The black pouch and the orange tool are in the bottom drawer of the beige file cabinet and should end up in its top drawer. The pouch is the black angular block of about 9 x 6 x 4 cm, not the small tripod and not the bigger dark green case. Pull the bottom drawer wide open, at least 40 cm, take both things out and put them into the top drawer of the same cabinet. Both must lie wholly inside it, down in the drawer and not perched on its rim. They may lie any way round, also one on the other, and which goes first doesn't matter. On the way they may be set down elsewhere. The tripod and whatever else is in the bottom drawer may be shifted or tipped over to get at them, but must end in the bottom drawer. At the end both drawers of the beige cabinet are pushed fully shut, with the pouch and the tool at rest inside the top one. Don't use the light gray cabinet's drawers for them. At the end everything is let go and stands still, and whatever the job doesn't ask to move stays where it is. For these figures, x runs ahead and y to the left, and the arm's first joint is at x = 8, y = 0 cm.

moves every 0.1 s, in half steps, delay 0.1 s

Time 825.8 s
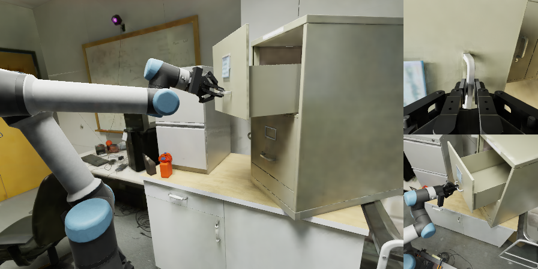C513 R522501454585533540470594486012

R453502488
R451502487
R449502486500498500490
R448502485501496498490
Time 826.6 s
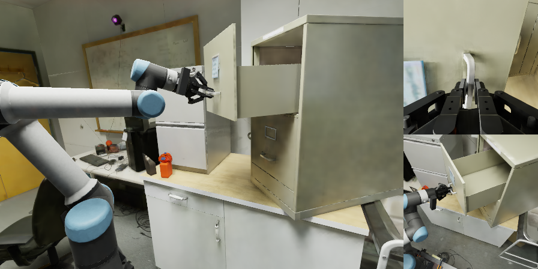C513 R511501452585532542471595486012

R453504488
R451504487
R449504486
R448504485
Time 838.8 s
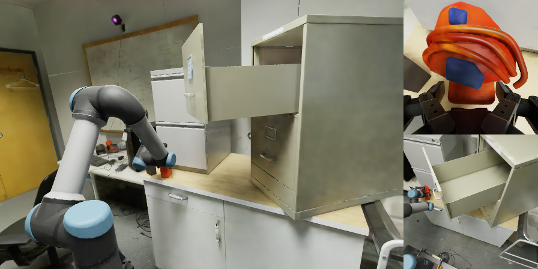C513 R434619547515581556597500474075

R504502501
hold
hold
hold
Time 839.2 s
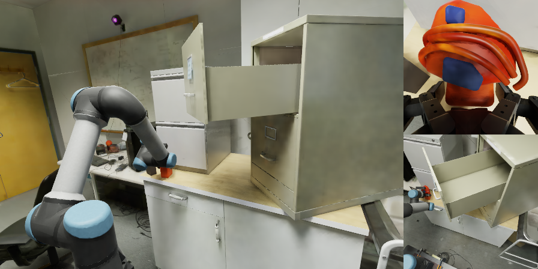C513 R435620547515581556597500474075

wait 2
R499498497500500500460
R498498499500500500460
R500498500500500500460
R499498497
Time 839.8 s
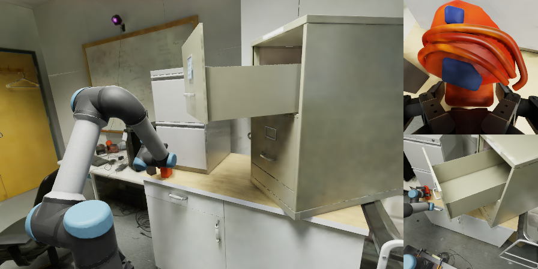C513 R435620547515582556597500474069

R500498500500500500460
R500498500500500500460
R500498500500500500460
R500500500500500500460
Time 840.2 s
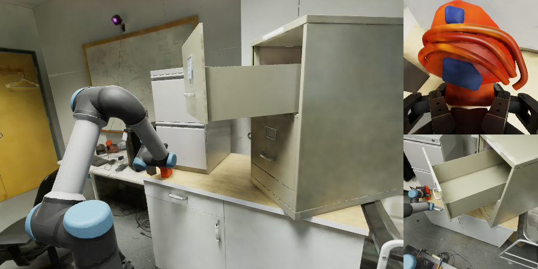C513 R435620547515582556597500474054

R502476490
R506452481499498502490
R512424453499494502490
R518402428499490502490
R525388400497486503490
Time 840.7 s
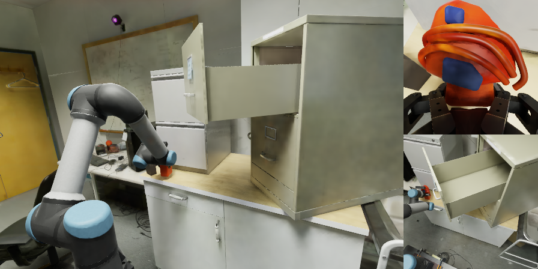C513 R435615544514582555597500475054

R531382379497484503490
R533382363497482503490
R527410390497486503490
R528414386497484501490
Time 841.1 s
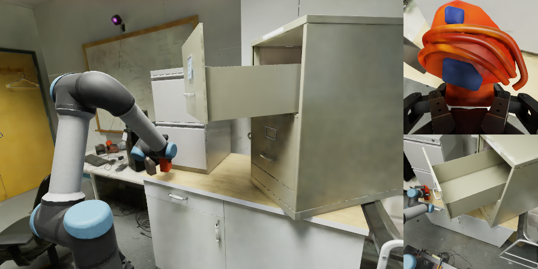C513 R439602531510583555598501481054

R529414380497484503490
R534406367497484503490
R536400355497482503490
R528422386499486502490
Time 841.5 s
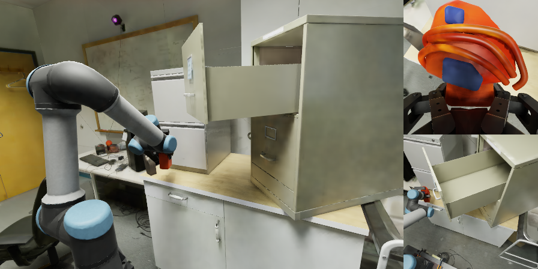C513 R442591516505584554599502487054

R528420382499486502490
R529418378499486502490
R533410364499486502490
R537402353497486501490
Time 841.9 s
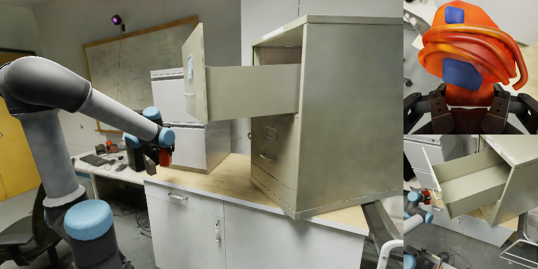C513 R446581501501585553600503494054

R528424386499488502490
R528420382499488502490
R529418380499488502490
R534408367499488502490
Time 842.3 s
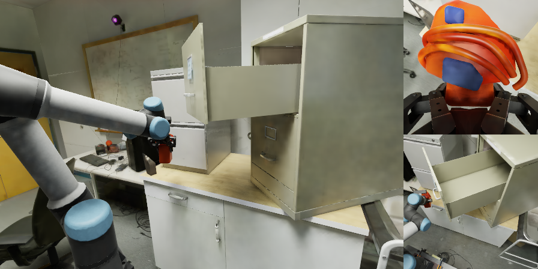C513 R450570486497585552600504499054

R538398358500488500490
R529418389500492500490
R528414386503492499490
R530410383503492499490
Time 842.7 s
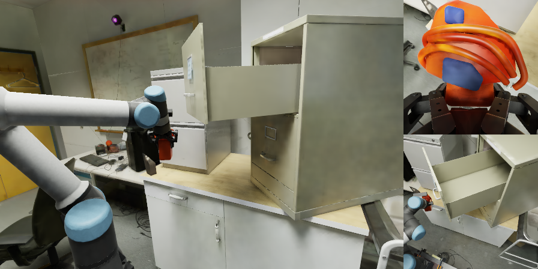C513 R454560470494586551600504503054

R535400370503492499490
R539392359503490499490
R531414390503492499490
R532412388503492499490
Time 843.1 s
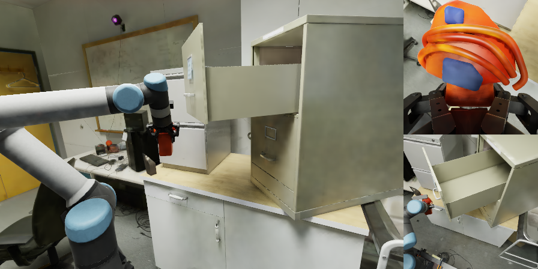C513 R458549454493585551600504507054

R533410384504494500490
R539402371505494498490
R543394360505494498490
R533416390505496498490
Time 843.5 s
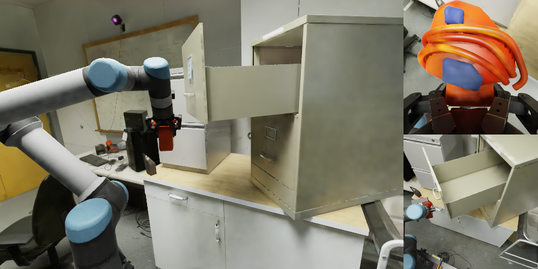C513 R463539440491585552599504510054

R535414387505494498490
R539412382507494499490
R546406368507494499490
R553398357510494497490
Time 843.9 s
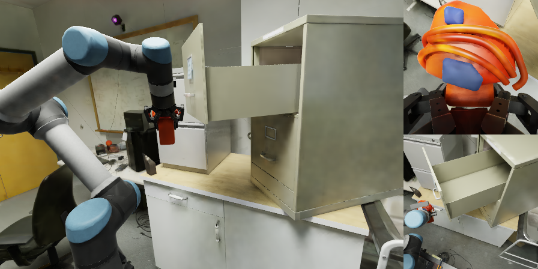C513 R467528426491584554599503512054

R543420388507496499490
R546418385507496499490
R553416383508498497490
R564406373510498496490
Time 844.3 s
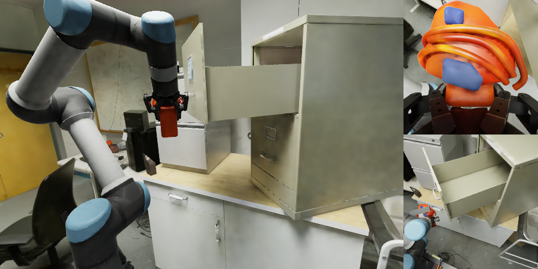C513 R472518411490582556599502514054

R579398368513500494490
R562420398510500496490
R571418399511502494490
R585414407512504492490
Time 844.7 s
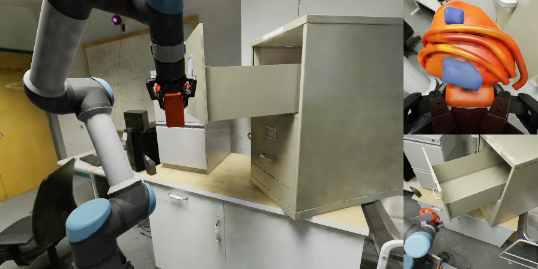C513 R480507397492580559599499515054

R603404405513508490490
R624396416514512486490
R603418438511510489490
R613416450512512487490
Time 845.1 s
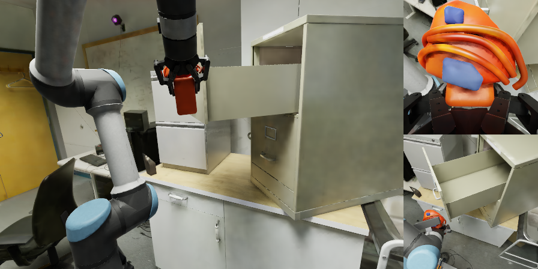C513 R491496386496577563599495512054

R625416468512516486490
R641408481516518483490
R654400502516520481490
R623422506513516484490
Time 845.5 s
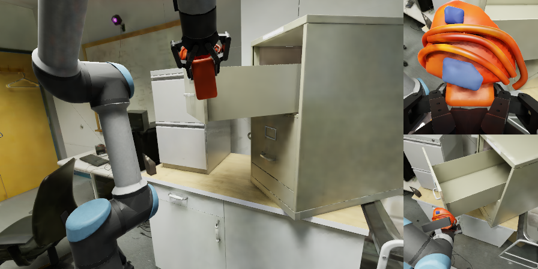C513 R505485382505574567599488505054

R626420520513516484490
R625416537516516483490
R634408554516518481490
R639398573519518480490
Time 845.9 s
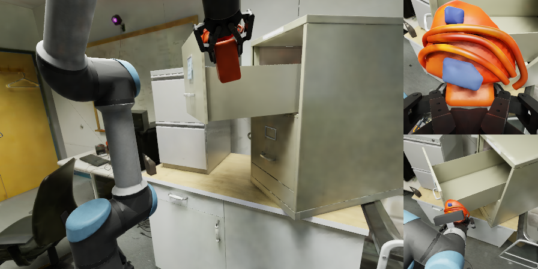C513 R520475384515569570598481497054

R607420560515512484490
R605416570516512483490
R600414583517510483490
R605406598518510481490
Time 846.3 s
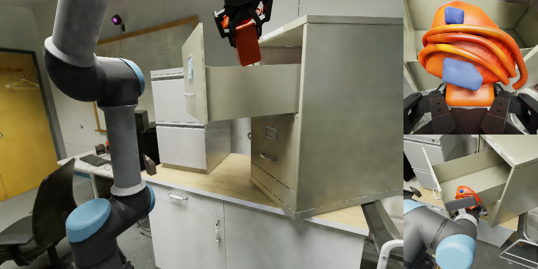C513 R534465392525563573596475489054

R605398613520508482490
R581418593517504485490
R578416600517504485490
R573414607519502486490
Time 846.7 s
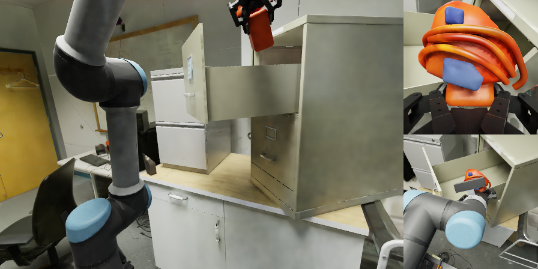C513 R546454403532556576594469484054

R575406619519500484490
R570406621519500486490
R563410618519498486490
R546434590513498490490
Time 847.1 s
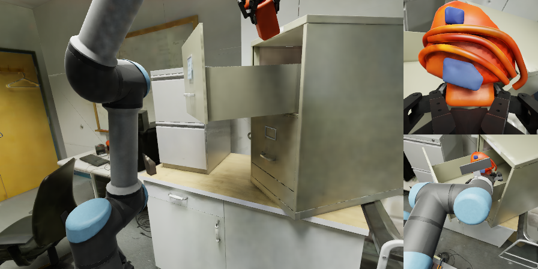C513 R554443416536549580592465480054

R529456561509498493490
R517474537506498496490
R512488520
R506494511
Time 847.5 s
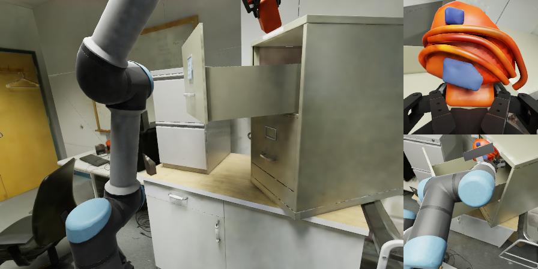C513 R558437425537544582590463479054

R506496507
R505498504
hold
hold
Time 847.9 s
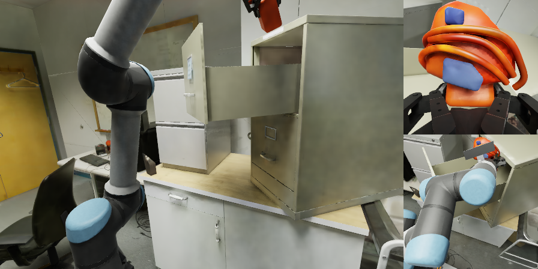C513 R559436426537543582590463479054

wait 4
R505530515495498507490
R515606560486494525490
R517708623469488546490
R516696616470490544490
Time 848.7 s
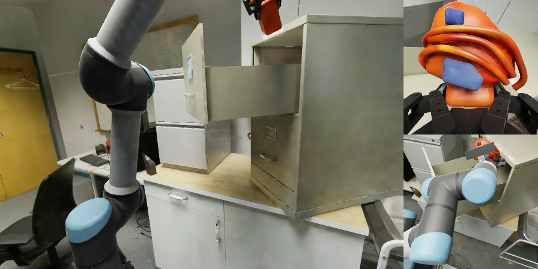C513 R560440428534546582592465481054

R501774664456486556490
R495714630464488542490
R473766659453486548490
R473704621462490535490
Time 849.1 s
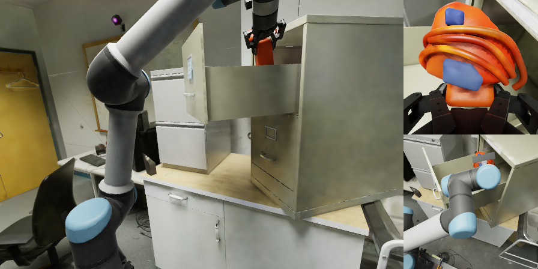C513 R561468445519563575598482490054

R455728633455488536490
R452698614458490529490
R461650586468492522490
R471600555478496513490
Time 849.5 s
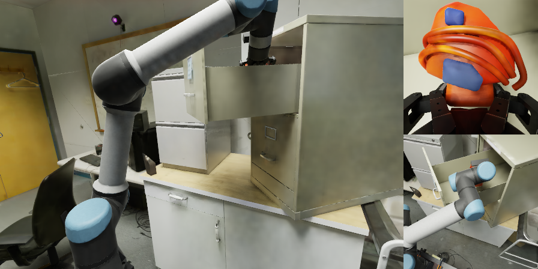C513 R557494461505577564600496497054

R484558530488498508490
R492530514494500504490
R498516506
R499510502
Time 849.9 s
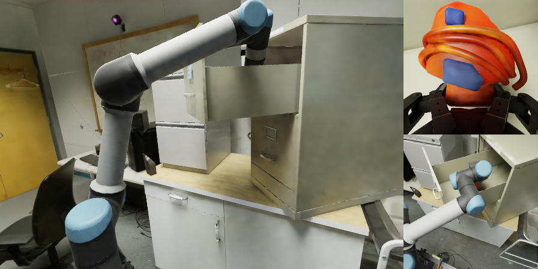C513 R554503466501581558600500499054

R500506500
hold
hold
hold
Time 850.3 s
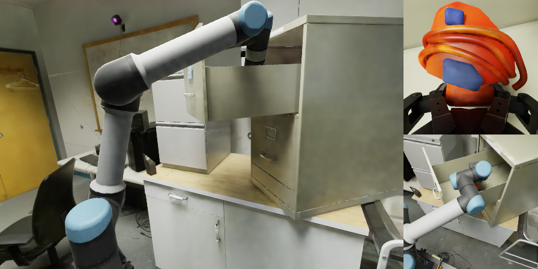C513 R554504466500582558600501498054

hold
R501500498
R501502498
R500504500
R500504500
R500504500
R500504500
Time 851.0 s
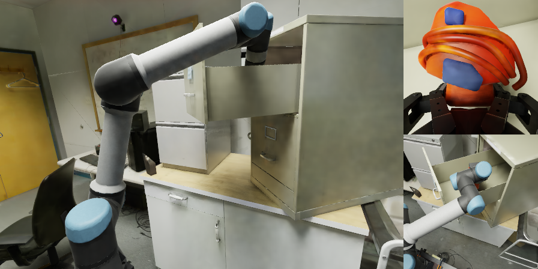C513 R554505466500582558600501498054

R498504499
R498504499
hold
R498502499
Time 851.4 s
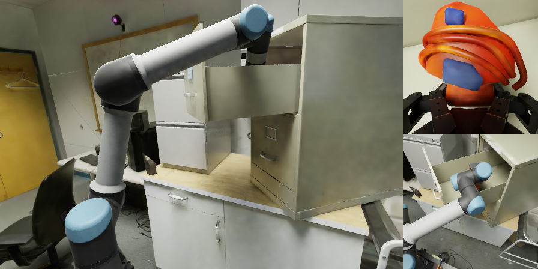C513 R554506466500582558600501498054

R496502499
hold
R496504499
R498506499
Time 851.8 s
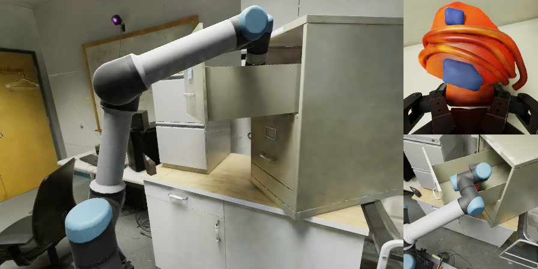C513 R554506466501582558600500498054

R498508499
R500500500
hold
hold
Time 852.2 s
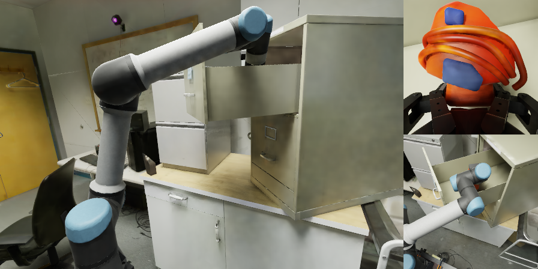C513 R554506466501581558600500498054

hold
R500500500500500500518
R500500500500500500518
R500500500500500500518
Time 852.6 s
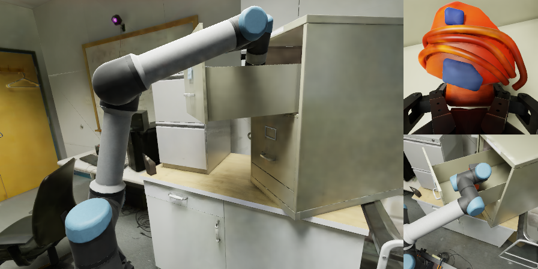C513 R554506466501581558600500498054

R500500500500500500518
R500480485500500500516
R500460472499502502500
R498424456501508507500
